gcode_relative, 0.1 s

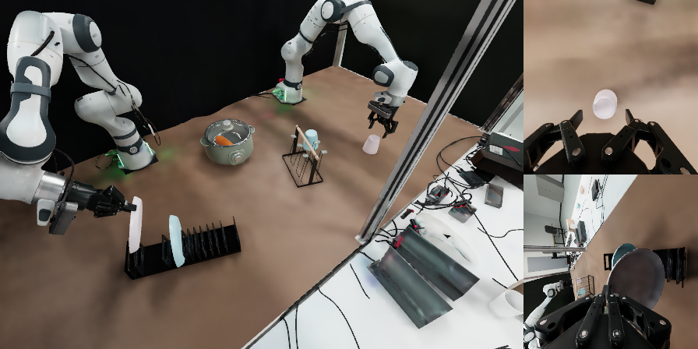R 552 -635 282, 29 70 -66, -27 -60 -76, 5. L 654 531 110, -2 -12 -99, -100 9 1, 87. Camera 1164 -592 913, -56 41 -72, 59 80 0

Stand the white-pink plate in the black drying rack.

T1 G91 G1 X1.3 Y-0.7 Z-4.3 A0.7 B-0.3 C0.0 S0.0
